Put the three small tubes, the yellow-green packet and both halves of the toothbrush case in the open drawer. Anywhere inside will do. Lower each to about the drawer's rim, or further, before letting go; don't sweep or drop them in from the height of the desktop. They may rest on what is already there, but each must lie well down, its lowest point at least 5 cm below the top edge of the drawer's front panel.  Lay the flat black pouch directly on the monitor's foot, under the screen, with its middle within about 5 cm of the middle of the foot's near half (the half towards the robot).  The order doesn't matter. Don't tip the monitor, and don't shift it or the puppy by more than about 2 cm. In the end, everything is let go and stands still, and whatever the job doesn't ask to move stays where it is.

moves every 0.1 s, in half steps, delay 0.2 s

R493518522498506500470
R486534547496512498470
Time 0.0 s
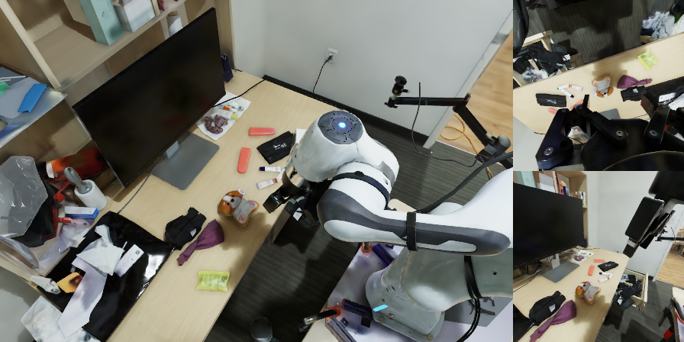C555 R511682358481597517425497434088e627602289

R479550569496518498473
R474560585494520496482
R472564591494522496491
R469560594494522494500
R465556596494522494500
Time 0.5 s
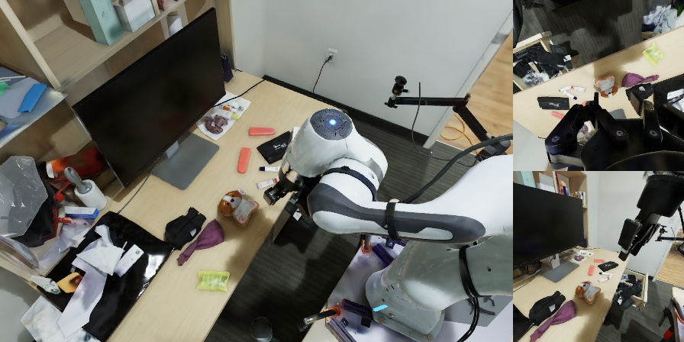C555 R509690367483597516420496441058e618597294

R463554596494522494500
R463554596494522496500
R463556598496522496500
R465558598496522496500
R465558598496522494500
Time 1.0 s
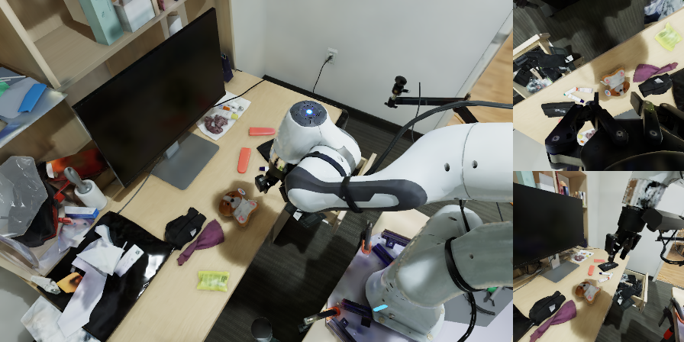C555 R505701381486598514413495452058e601590305

R463558596496522494500
R463558598496522496500
R463558598494522496500
R463560600494522496500
R463560600496522496500
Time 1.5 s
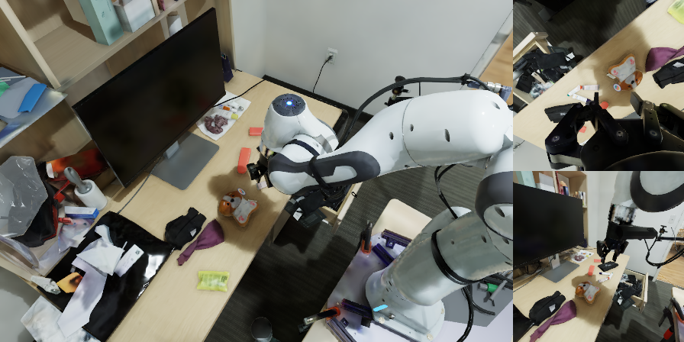C555 R501711395490599512407495464058e586589321

R463560600496522496500
R463562600496522496500
R463562600496522496500
R463562600496522496500
R465562600498522498500
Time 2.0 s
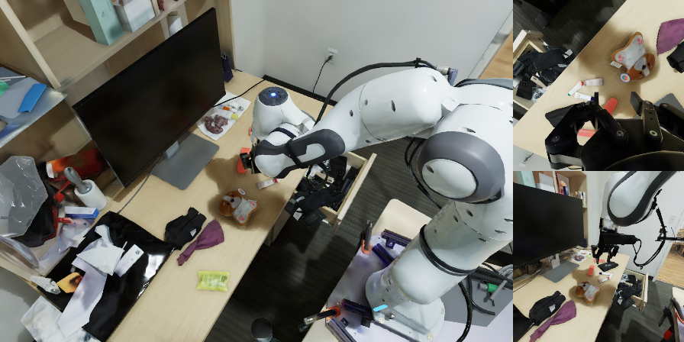C555 R497722410494599509403496476058e574593337

R465562600498520496500
R467560600498520496500
R467560600496520496500
R467560598496522496500
R469560598494522494500
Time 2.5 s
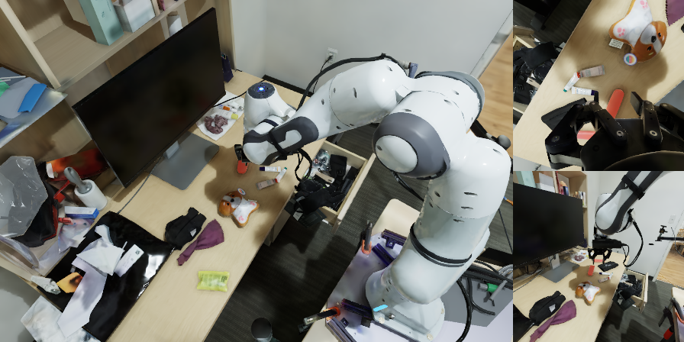C555 R492733425496600507401496489058e564602351

R471560594494522494500
R470558592492522494500
R472554585492520494500
R475542569494518496500
R477536559494516496500
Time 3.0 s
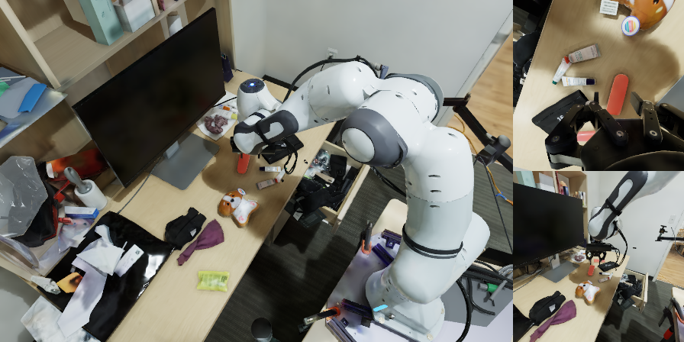C555 R488742438498600505400498500058e556612362

R480528549494514496500
R482522543494512498500
R484518539494510498500
R488514533494510498500
R489510525494508498500
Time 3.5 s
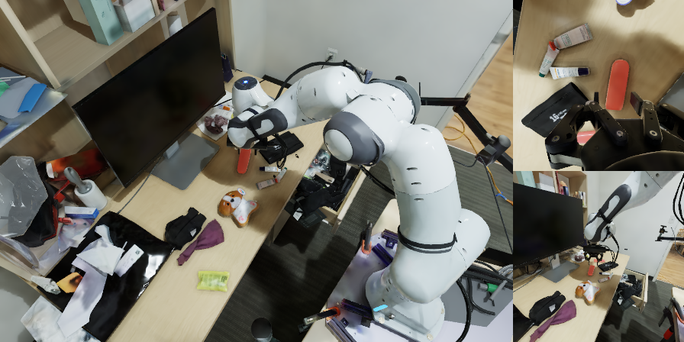C555 R485750448500600503400500507058e552621369

R491508522494508498500
R491508520496508500500
R491508520496510500500
R493508520494510500500
R495506516494508498500
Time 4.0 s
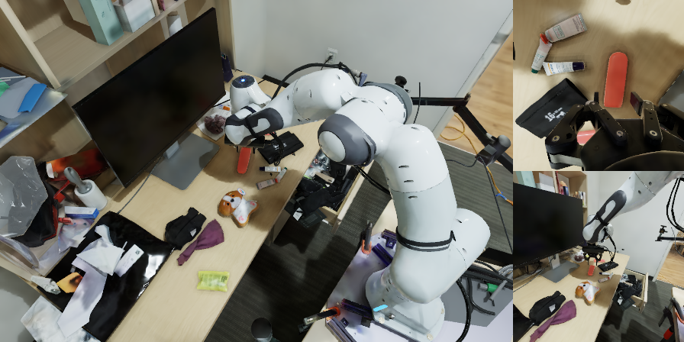C555 R484752451500600503400500510058e550625371

R495502512496506498500
R496498510496504500500
R496498506
R498496506
R498496504
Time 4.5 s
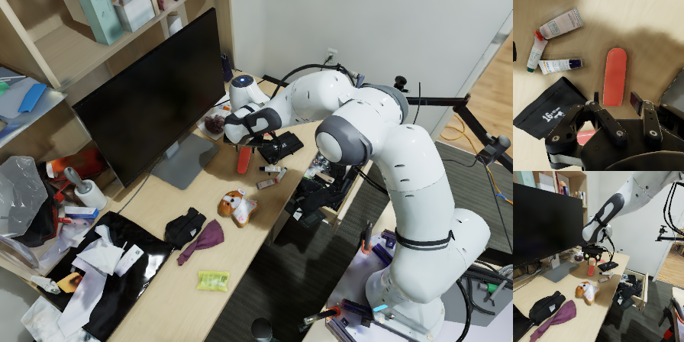C555 R483753452500600502401500511058e549627372

R498496504
R498498504
hold
hold
hold
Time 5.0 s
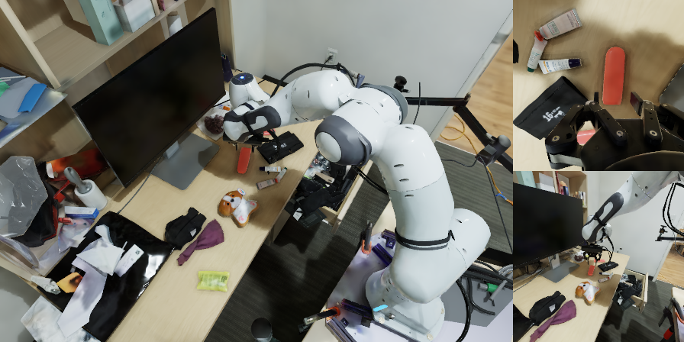C555 R483752453500600501401500513058e549628373

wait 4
R498514490500502500500
R495528484
R495536480500504500500
R493536480
R491534486
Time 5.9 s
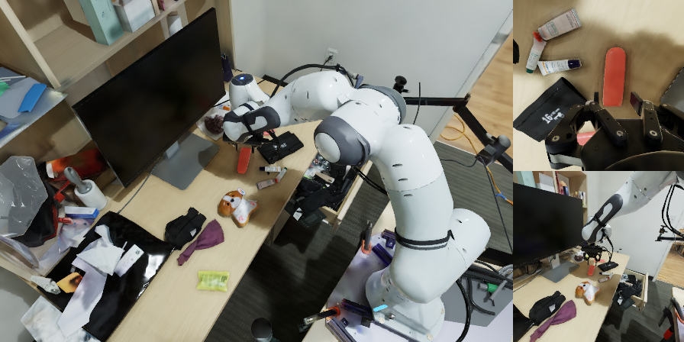C555 R483754452501600499401501513058e549629373

R490528493
R490524496504504502500
R492522500506504502500
R490520502506502504500
R490520504506502504500
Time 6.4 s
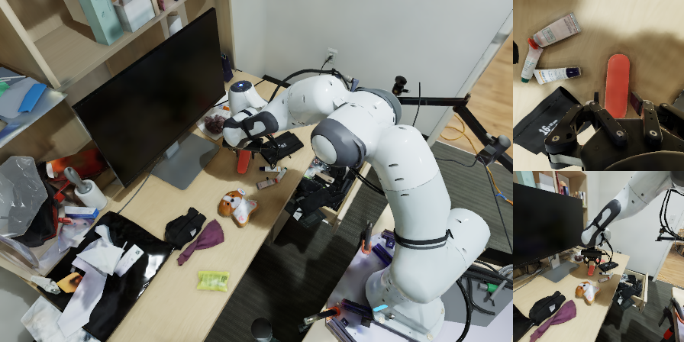C555 R484760450502600498401502514058e548631374

R492518504506502504500
R492514504506502502500
R492510504506502502500
R490506504506502502500
R490504506506502502500
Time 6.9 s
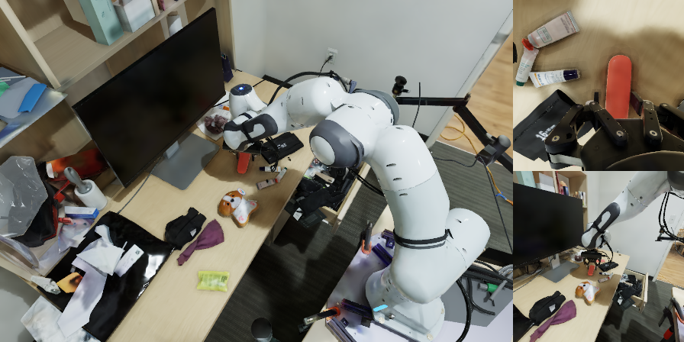C555 R484763450502600498401502515058e547632374

R490504506506502502500
R490504506506500502500
R494504504
R498504504
R500502502
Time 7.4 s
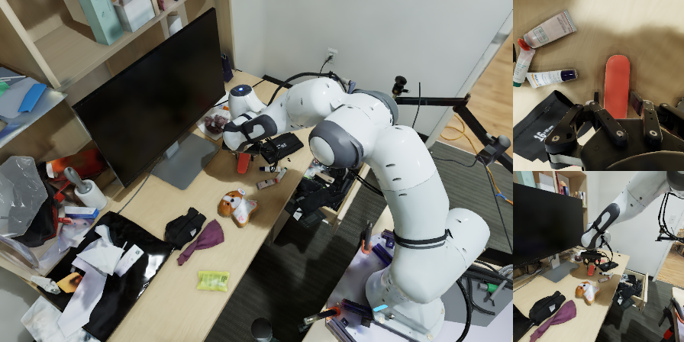C555 R482763450501600499401501515058e547633374

hold
hold
R504498500
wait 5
R502498498500500500460
R502498498500500500460
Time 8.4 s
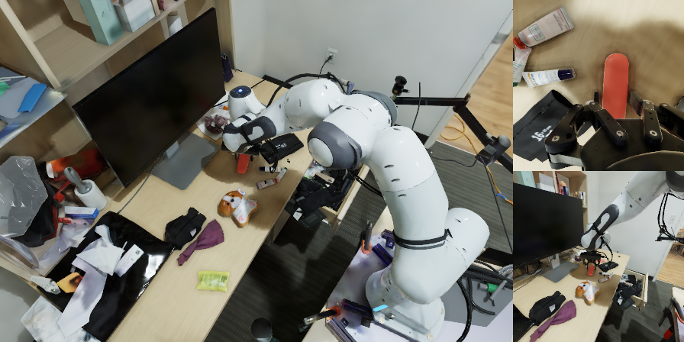C555 R482763451501600500401501515058e546633374

R502498498500500500460
R502498498500500500460
R502498498500500500461
R502498498500500500461
R502498498500500500461
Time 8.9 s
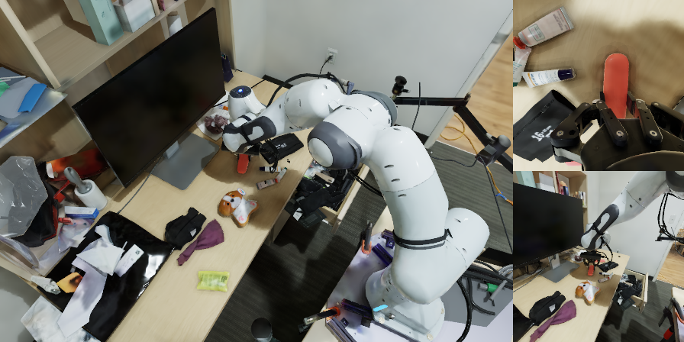C555 R482763451501600500401501515039e546633374

hold
hold
hold
hold
hold
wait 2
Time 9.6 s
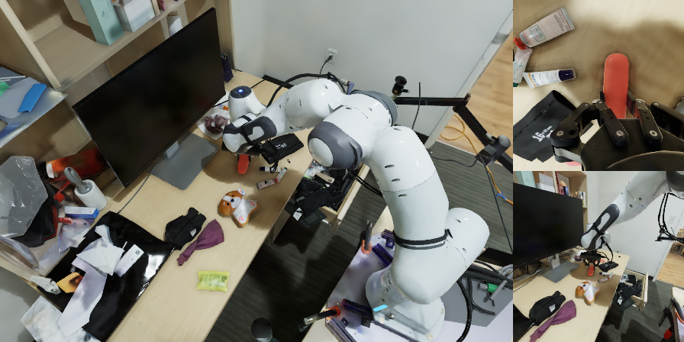C555 R482763450501600500401501515039e547632374

hold
R502470502500494500490
R504440502500486500490
R530426505500478498490
R558420503498472496490
R586444502496470494490
R602468501496470494490
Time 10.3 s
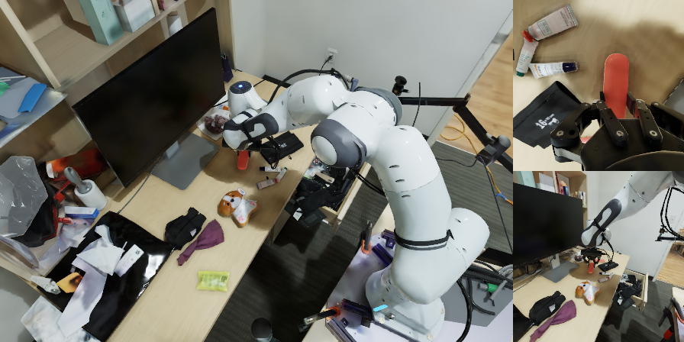C555 R484755453501600504400501508039e549628373

R608490501494470494490
R604500501496468496490
R598502505498468498490
R594502507498468500490
R592500507500470500490
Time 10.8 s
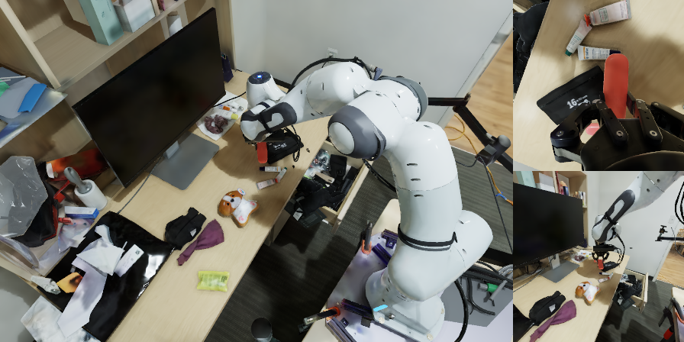C555 R501751455504600503400504494039e556621372

R591498510500470500490
R591496512500470498490
R591496512500470498490
R591496514500468500490
R593498513500468500490
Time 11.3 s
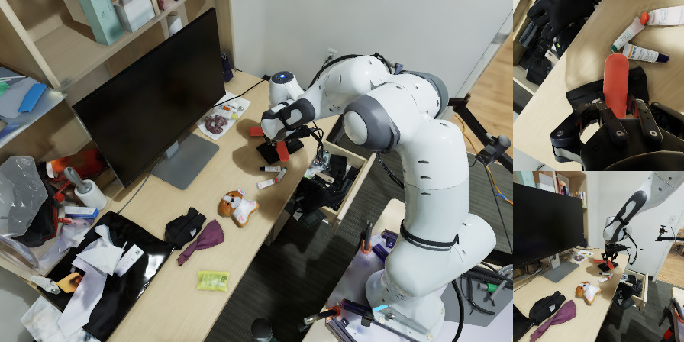C555 R522752457506600504403507477039e565616372

R593498515500470500490
R593498515500470500490
R591498516502470500490
R591498518502470498490
R591498518502470498490
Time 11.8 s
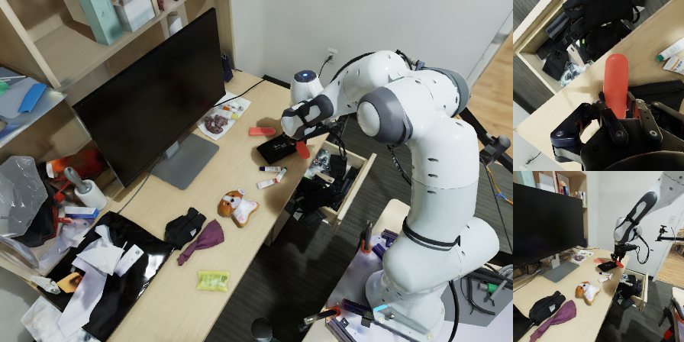C555 R538752460507600505408508463039e571614373

R591498518500470498490
R593498519500470500490
R593498521502470500490
R593498521502470500490
R593498521502470498490
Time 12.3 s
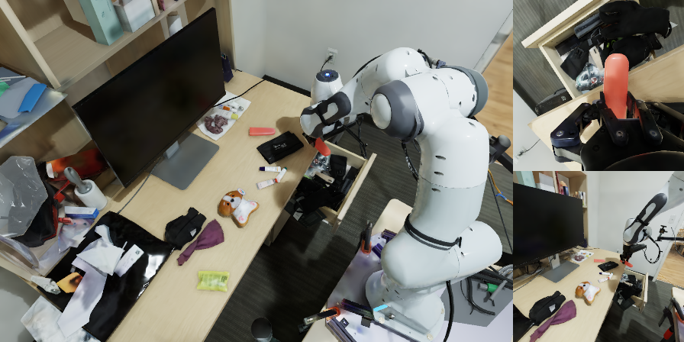C555 R558753463508599507416510447039e579612373

R591504522502470498490
R589510522502468498490
R581530522502468500490
R573548522502470500490
R553574521500470500490
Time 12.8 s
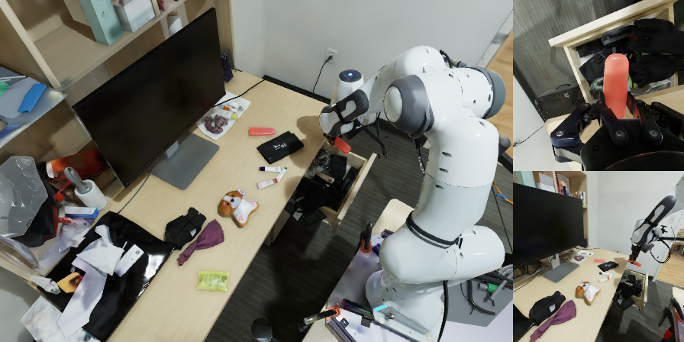C555 R575753465508599509425512435039e585612375

R535594520500470498490
R515608521500470498490
R505612524502470498490
R506614536502472498490
R510612544504476498490
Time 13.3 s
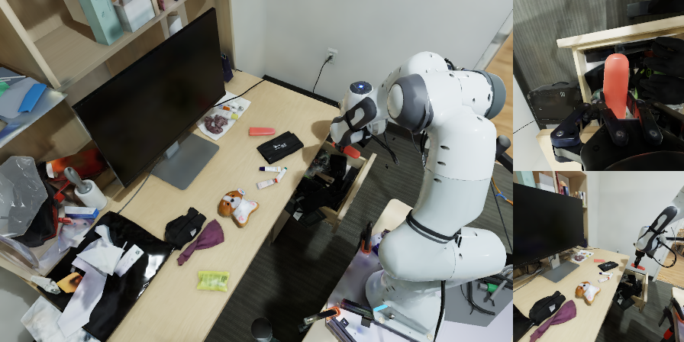C555 R583765464508599510436513424039e589617380

R517610557504482498490
R519610565502488498490
R521604569502492498490
R520596571502494498490
R519584565504494498490
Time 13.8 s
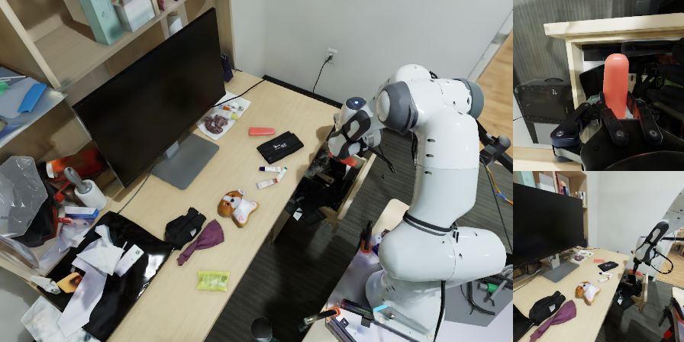C555 R584784467507599510444513418039e589631389

R517562555504494500490
R516552549504496500490
R516546545
R516544541
R514542539
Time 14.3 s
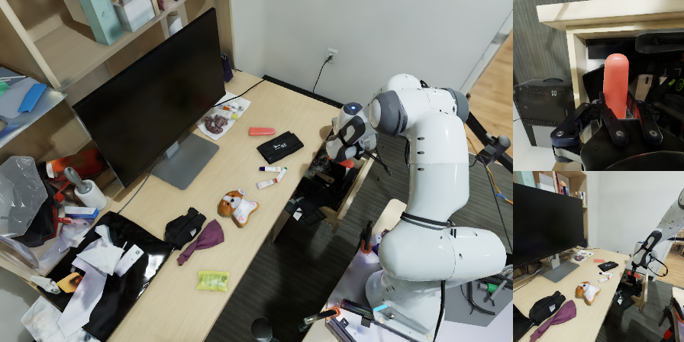C555 R585794472507599511444513418039e590641394

R514540535
R512534531
R512534531
R512534531
R514534531
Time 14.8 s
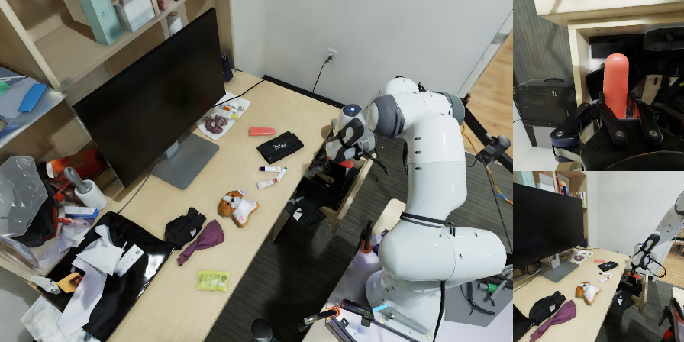C555 R585797474507599512444514418039e590645396

R513532527
R511526525
R511522521
R509518522
R509518520
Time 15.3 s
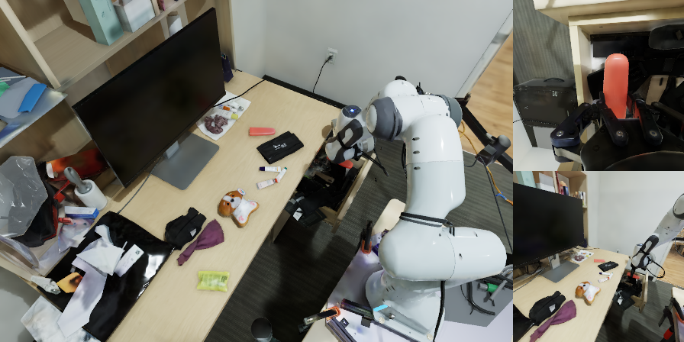C555 R586799476507599512444514418039e590648396

R509518520
R509516518
R507512512
R504508508
R500502502
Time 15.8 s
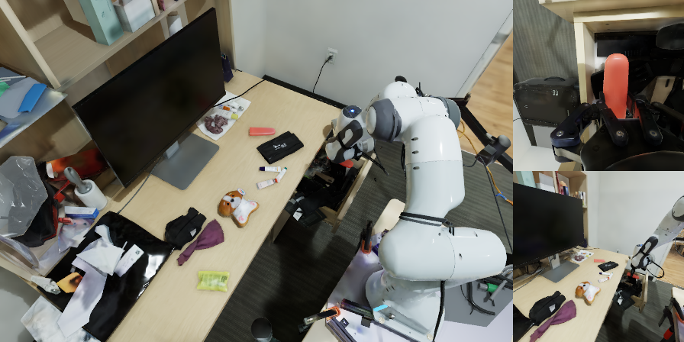C555 R587801478507599513446515417039e591650397

hold
R498496496
R498496494
R496496494
R496496494
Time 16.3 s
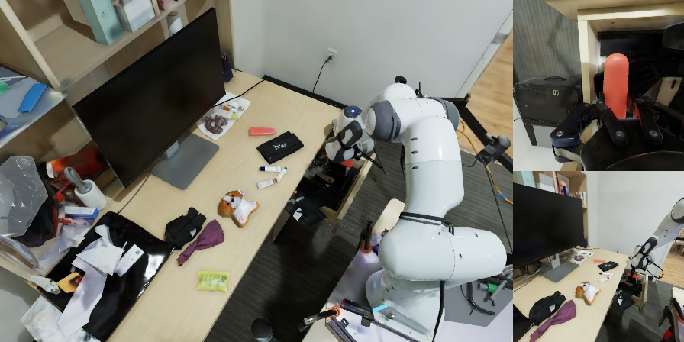C555 R588802479507599513446515417039e591652397

R498494496
R498494496
R500494498
R500494498
R500494498498500498514
R500496498500500498511
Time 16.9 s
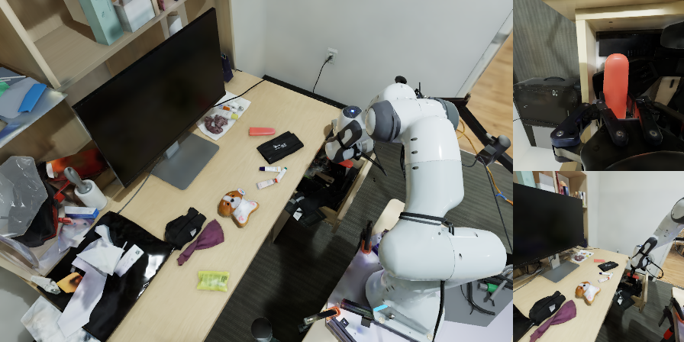C555 R587802479507599513446514417039e591652397

R500496498500500500511
R502500498500500500506
R504500496
R504502496
R504502496
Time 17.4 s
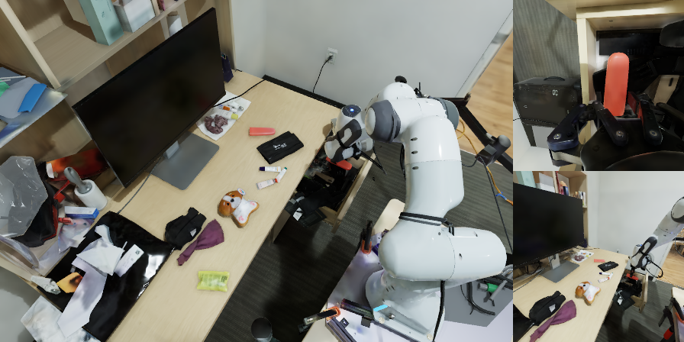C555 R587801479507599512446514417050e591651397

R504500496
R504500498
hold
hold
R498470492
R493442486
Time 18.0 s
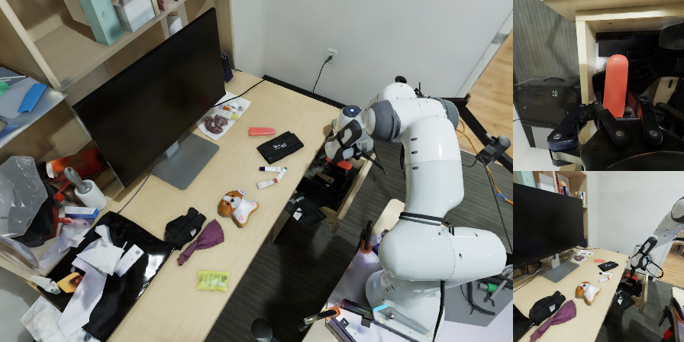C555 R587802478507599512446514417050e591649397

R491396474
R486362465
R482338455498492500500
R481328449494486500500
R469328449492480502500
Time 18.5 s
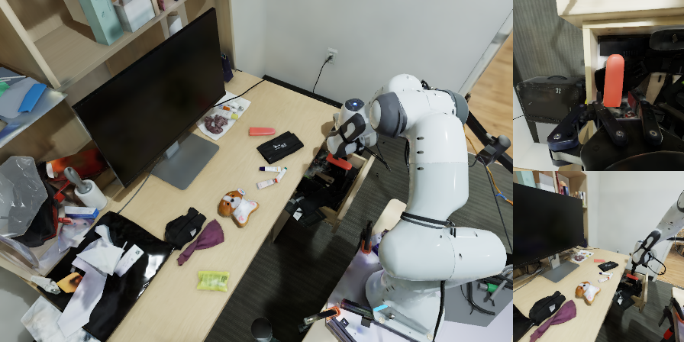C555 R587789477507599513446515417050e591640393

R464332454492478502500
R448366467494480502500
R435398477494480502500
R419440490494482502500
R410468502494484502500
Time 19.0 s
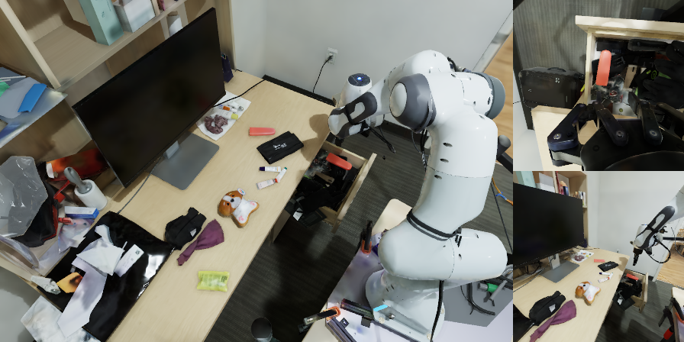C555 R579757471506599510457512410050e591618380

R407490515496484502500
R403500527496486502500
R402504537496486502500
R400508543496486502500
R400514547496486502500
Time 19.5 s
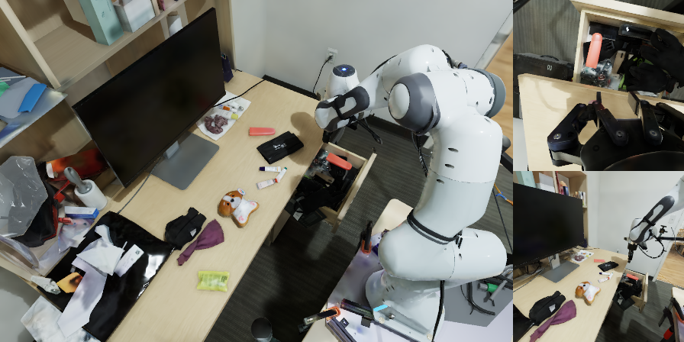C555 R563752469504600508466509406050e588614377

R398516549496486502500
R398518551496486504500
R396518551496486504500
R396518551496486504500
R396518551496486502500
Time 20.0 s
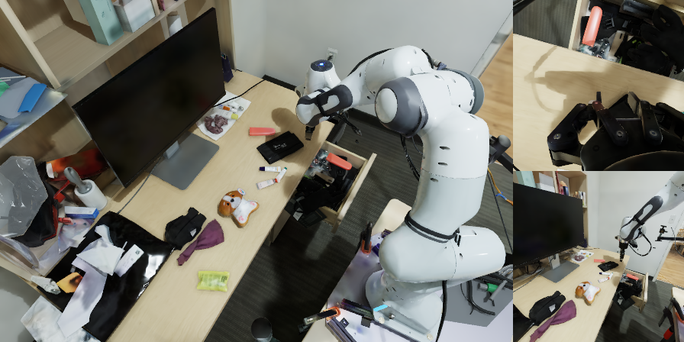C555 R544752473503600506476506403050e581619381

R396518551498486502500
R395518553498486502500
R395518553496486502500
R397518553496486502500
R397520553496486504500
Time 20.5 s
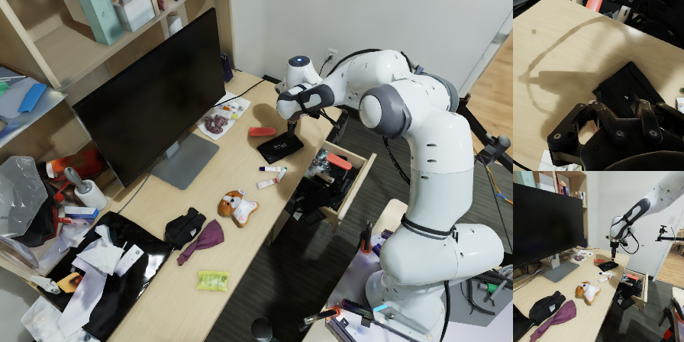C555 R526752477502600503485504401050e574627385

R399520553498488504500
R424520546498492504500
R434520543498494502500
R442518541498494502500
R444516541498494502500
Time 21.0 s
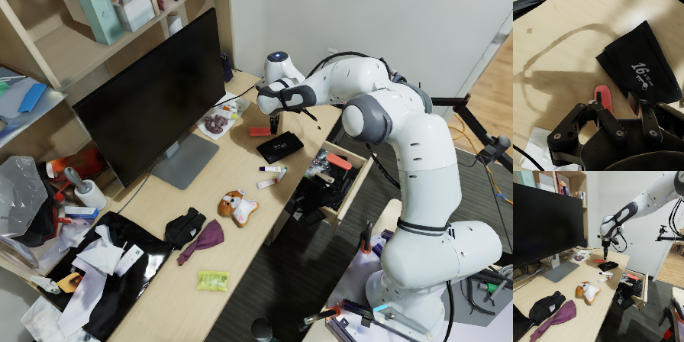C555 R511752480501600502493502400050e568636388

R448516537
R454518534500496504500
R462518532
R467516530
R473514529500500502500
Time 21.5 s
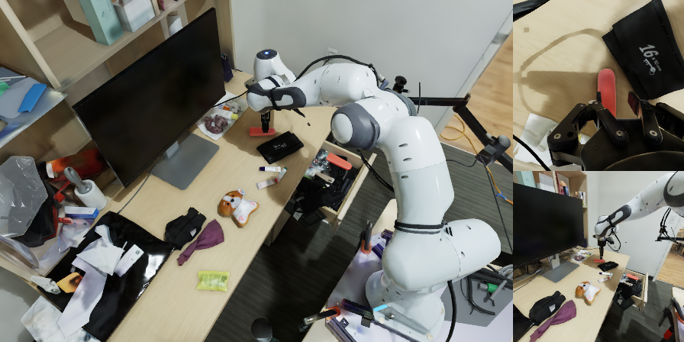C555 R502753483501600501498501400050e563643389

R473514527500498502500
R473514525
R475514523
R481514523
R487514521
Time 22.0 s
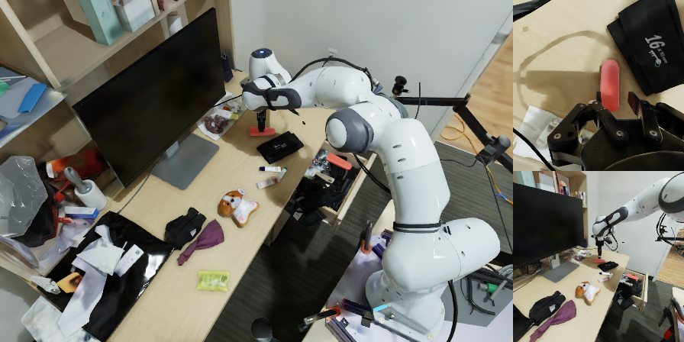C555 R498753484501600500500500400050e561648390

R493514520
R495514518
R495512518
R495512516
R495508518
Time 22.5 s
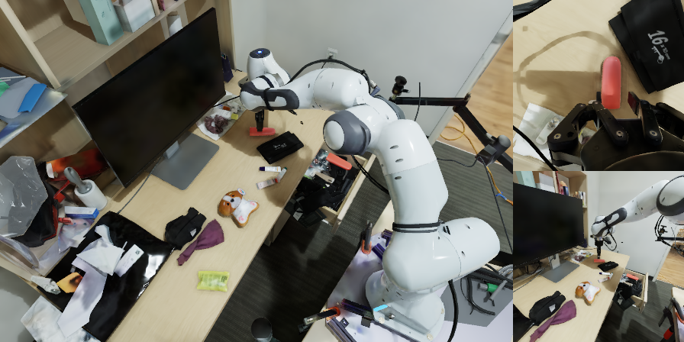C555 R497754485501600500500500400050e560650390

R495502516
R495496514
R496492510
R498492504
R500494500
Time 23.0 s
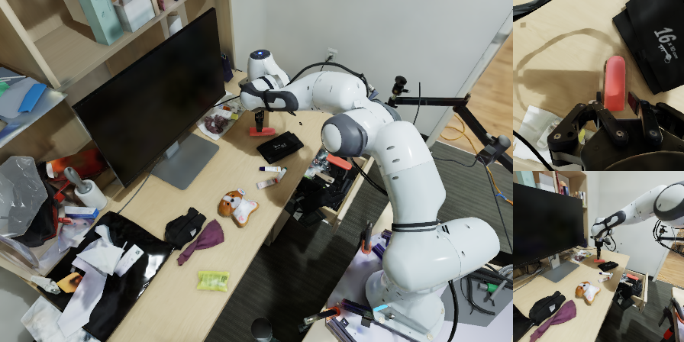C555 R497756487500600500499500400050e560653391

hold
hold
R502500498
R502500498
R502500498
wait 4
R504512492498498500508
R505522490498498500508
R505530486500498500506
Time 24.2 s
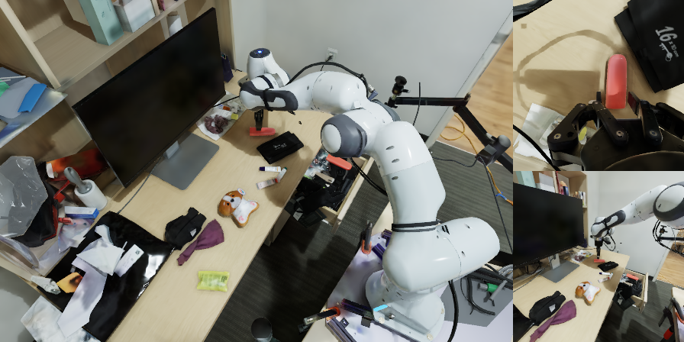C555 R496755487500600501499501400051e559653391

R505530490
R504524496
R504520504
R502520508
R502522510
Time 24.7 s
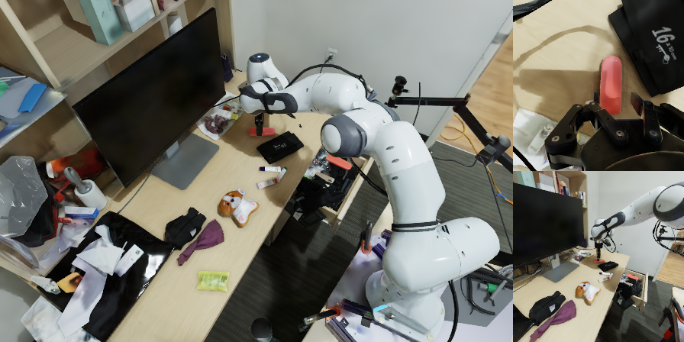C555 R497759484501600498501498400059e559654391

R503520512
R503520512
R503518514
R501514514
R501512514
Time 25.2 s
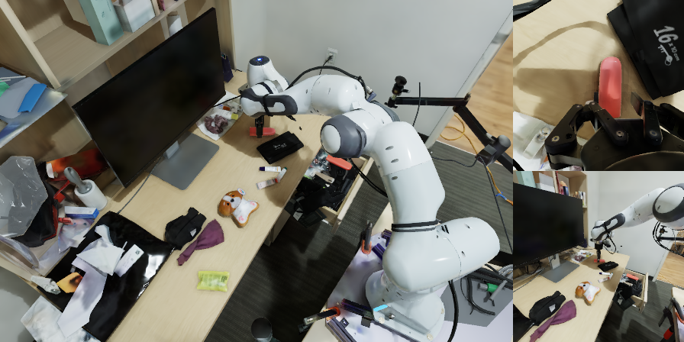C555 R497762483501600498501498400059e559654391

R501508514
R501508516
R501506516
R501506514
R501506512
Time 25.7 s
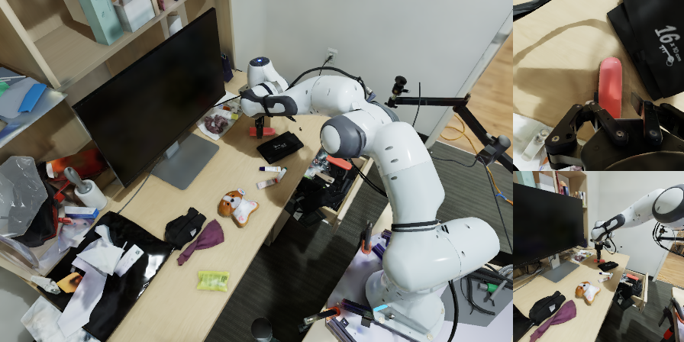C555 R497762484500600498500498400059e559655391

R502506506
R502504502
hold
hold
hold
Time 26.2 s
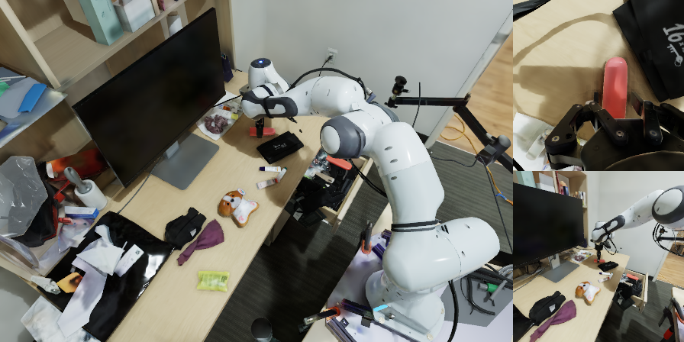C555 R497763485499600500500500400059e560655391

hold
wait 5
R500496498498500500460
R500496498498500500460
R500496498498500500460
R500496498498500500460
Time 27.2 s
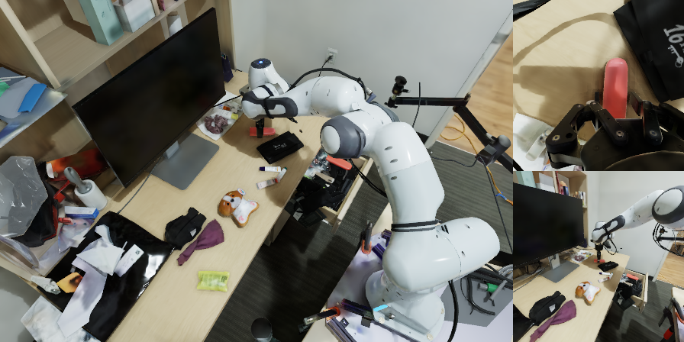C555 R497763485500600501500501400051e560655391

R498496498498500500462
R500496498498500500462
R500498498498500500462
hold
hold
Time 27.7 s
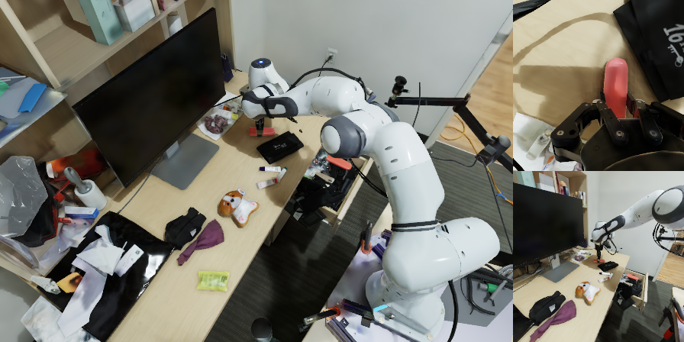C555 R497763485499600500500500400039e560655391

hold
hold
hold
hold
hold
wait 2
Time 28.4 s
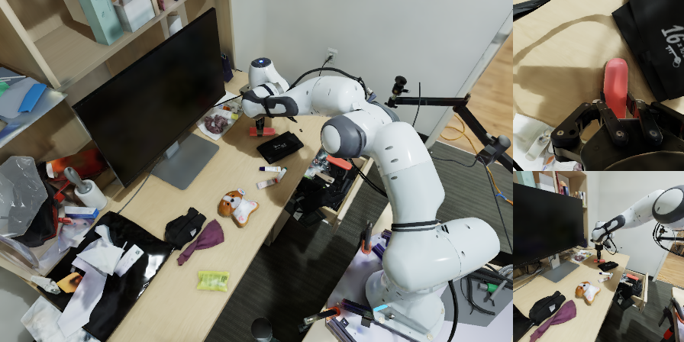C555 R497763485500600500500500400039e560654391

R500472500500502500490
R502442500500508500490
R528426493500512500490
R551420483500518500490
R579446468498520500490
R596472455496520500490
R602492451498520502490
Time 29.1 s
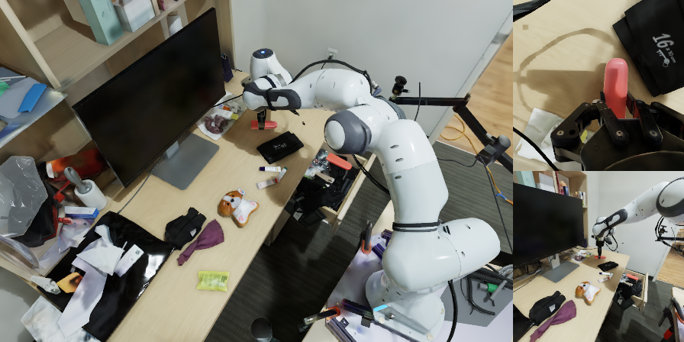C555 R501753487500600501497501400039e562649390

R602504449500522504490
R600506449502522504490
R600504449502522502490
R600500451502522502490
R598498453502522502490
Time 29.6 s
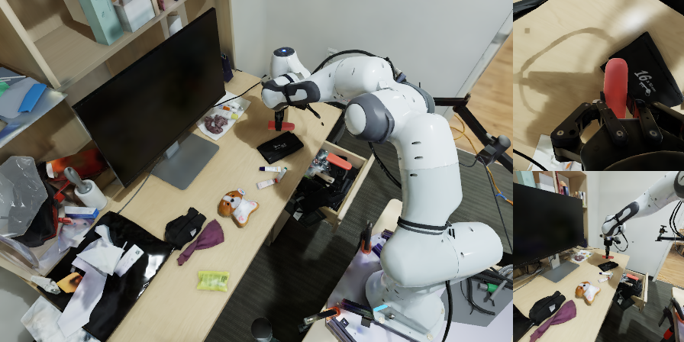C555 R520752481501600499487499401039e572634388

R598496455504522504490
R600496457504522504490
R600498457504522504490
R600498457504522502490
R598498459504522502490
